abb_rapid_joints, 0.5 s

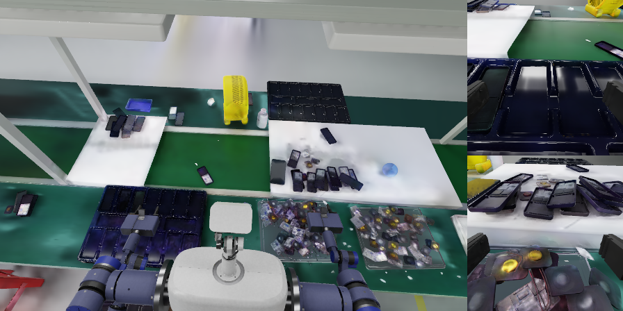R joints -96 72 116 -142 31 42 -2, 452 -426 108, 94 1 -35, 1 -100 2, 82. L joints 89 92 -76 -132 22 39 -16, 373 425 125, 93 -1 -38, 0 -100 3, 82. Camera -83 -14 1308, 56 3 -83, 6 -100 1
T_ROB_R: MoveAbsJ [-96.4,71.9,115.6,-142.3,31.5,42.1,-1.9], vmax, fine, tool0;
T_ROB_R: g_MoveTo 82.0;
T_ROB_L: MoveAbsJ [88.6,91.8,-76.0,-132.0,21.6,38.7,-15.5], vmax, fine, tool0;
T_ROB_L: g_MoveTo 82.0;

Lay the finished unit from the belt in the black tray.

T_ROB_R: MoveAbsJ [-96.3,72.2,115.4,-142.6,31.2,42.3,-1.9], vmax, fine, tool0;
T_ROB_L: MoveAbsJ [80.5,87.4,-72.1,-130.5,16.7,43.5,-20.6], vmax, fine, tool0;
